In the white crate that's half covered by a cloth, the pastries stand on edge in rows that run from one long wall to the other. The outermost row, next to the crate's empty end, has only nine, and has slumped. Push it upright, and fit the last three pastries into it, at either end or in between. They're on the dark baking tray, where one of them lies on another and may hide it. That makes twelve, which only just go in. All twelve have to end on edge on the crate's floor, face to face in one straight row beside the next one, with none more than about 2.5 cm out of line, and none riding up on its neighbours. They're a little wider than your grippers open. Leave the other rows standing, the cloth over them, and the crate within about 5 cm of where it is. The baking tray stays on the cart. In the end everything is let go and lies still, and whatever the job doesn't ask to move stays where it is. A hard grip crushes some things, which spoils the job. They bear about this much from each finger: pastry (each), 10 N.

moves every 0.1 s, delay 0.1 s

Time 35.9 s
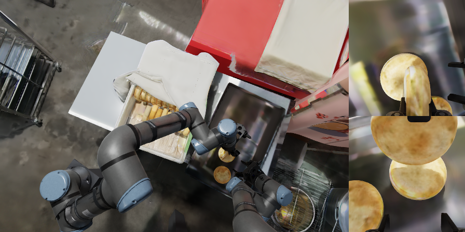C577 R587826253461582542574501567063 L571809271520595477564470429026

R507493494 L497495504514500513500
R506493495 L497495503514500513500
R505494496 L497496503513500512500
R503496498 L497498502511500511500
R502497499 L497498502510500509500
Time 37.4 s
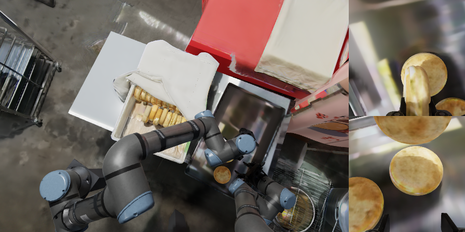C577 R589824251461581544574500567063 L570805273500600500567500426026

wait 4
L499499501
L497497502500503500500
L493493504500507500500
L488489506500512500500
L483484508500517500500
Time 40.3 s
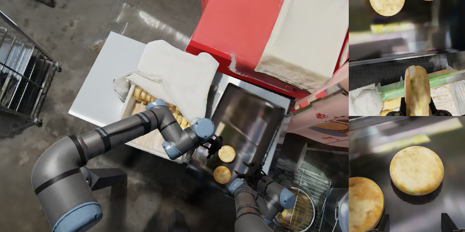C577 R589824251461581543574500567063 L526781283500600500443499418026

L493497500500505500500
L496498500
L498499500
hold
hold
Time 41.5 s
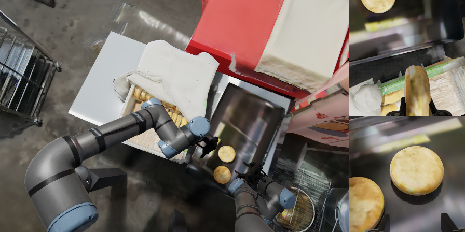C577 R589824251461581543574500567063 L522780286500600500435499424026

L469502534500517500500
L464502538500520500500
L459502542500523500500
L454503544500525500500
L449503546500527500500
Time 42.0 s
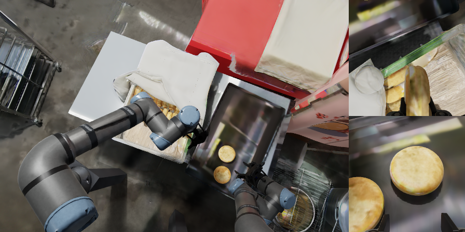C577 R589824251461581543574500567063 L513780296500600500422499437026

L445503546500529500500
L441504545500530500500
L438504544500531500500
L436504542500531500500
L435505540500531500500
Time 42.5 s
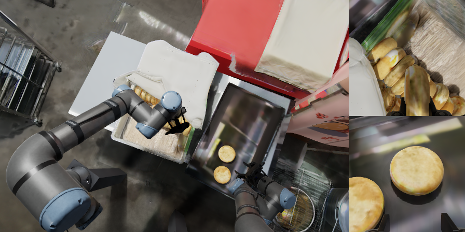C577 R589824251461581543574500567063 L497781310500600500407499463026

L435505537500531500500
L435505533500531500500
L437505530500530500500
L438505526500529500500
L441505523500528500500
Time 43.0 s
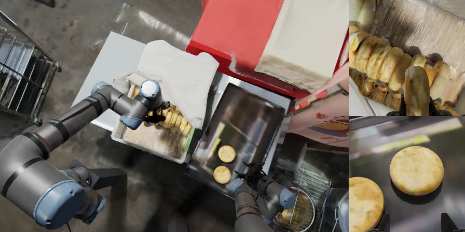C577 R589824251461581543574500567063 L477782321500600500400500494026

L445505519500526500500
L449504516500524500500
L454504513500522500500
L460504511500520500500
L466503509500517500500
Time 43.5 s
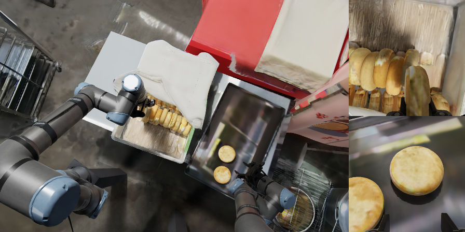C577 R589824251461581543574500567063 L461784327500600500402500521026

L473503506500513500500
L481502504500509500500
L488502503500506500500
L493501501500503500500
L496501501
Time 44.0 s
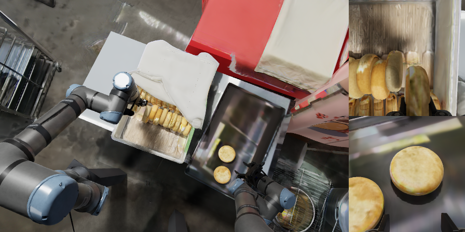C577 R589824251461581543574500567063 L453784328500600500406500533026

hold
hold
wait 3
R499501503497500498500 L501505499
R497503506494500495500 L500511499501500502500
R496504508491499492500 L500516498
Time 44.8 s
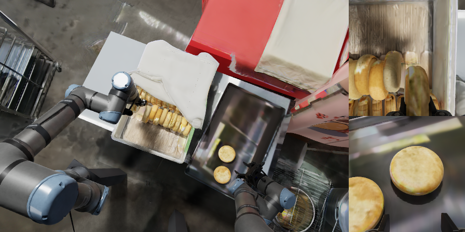C577 R589824251461582543574500567063 L453785329500600500406500534026

R495504510489499490500 L500520498501500504500
R495505511488499489500 L500521497501500504500
R494505512488499488500 L500522497501500504500
R494505512488499488500 L500523498501500503500
R494505512487499488500 L500523498
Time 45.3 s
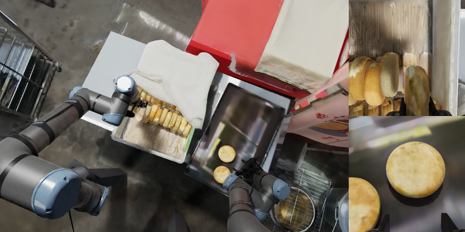C577 R587825254469589533574500568063 L453790328496600501406496534026

R494505512487498488500 L500523499
R494504512487498488500 L500523499
R496503510490499491500 L500523499
R497501507494499493500 L500523499
R499500504497500496500 L500523499
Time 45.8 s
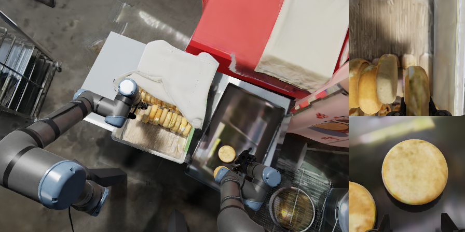C577 R585827258480596521573501569063 L452797328495600502406495534026

R500500502 L501523499
R500499501 L501523500
L501524500
L500524500
L500523499
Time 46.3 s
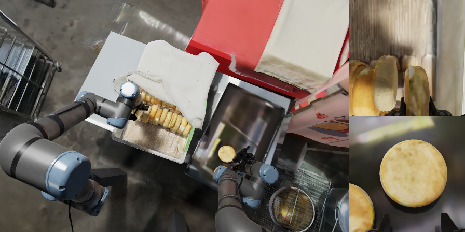C577 R585827258482597519573500569063 L453804328495600502406495534026

L500518499
L500517499
L500516499
L500515499
L500514499
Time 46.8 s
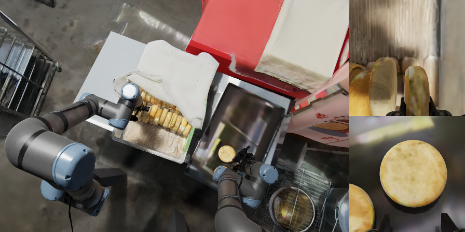C577 R585827258482597519573500569063 L453809328495600502406495534026

L500514500
L500513500
L500512500
L500511500
L500510499
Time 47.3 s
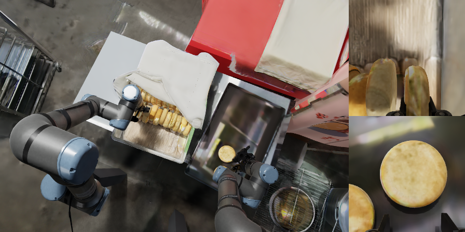C577 R585827258482597519573500569063 L453813328495600502406495534026

L500509499
L500509499
L500508499
L500507500
L500506500
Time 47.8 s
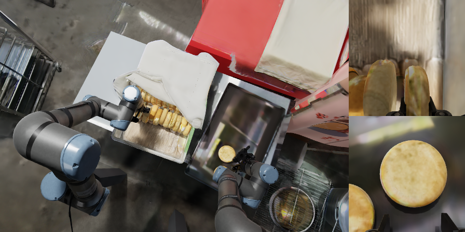C577 R585827258482597519573500569063 L453816328495600502406495534026

L501505499
L502505499
L502504499
L503504498
L503504499
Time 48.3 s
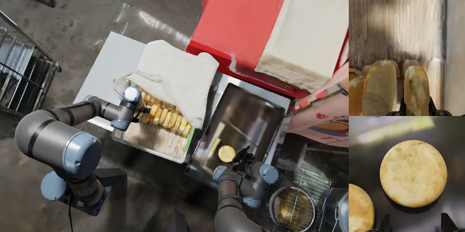C577 R585827258482597519573500569063 L453817328495600502406495534026

L503503499
L503503499
L504502499
L504502499
L504502499
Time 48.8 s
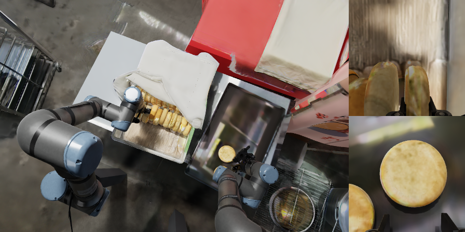C577 R585827258482597519573500569063 L453818327495600502406495534026

L504502500
L503502500
L503501500
L502501500
hold
L501500501500499500506
L500499501500499500506
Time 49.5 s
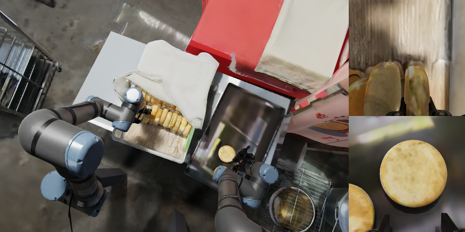C577 R585827258482597519573500569063 L454818327495600502406495534026

L499499501500500500506
L498499501500500500506
L498499501
L498498501
L498493500
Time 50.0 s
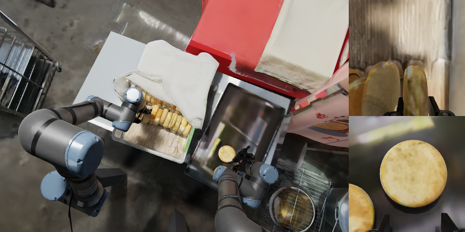C577 R585827258482597519573500569063 L454818327495600502406495534032

L499488500
L499483500
L499480500
L499479500
L499478500
L500478500500500500526
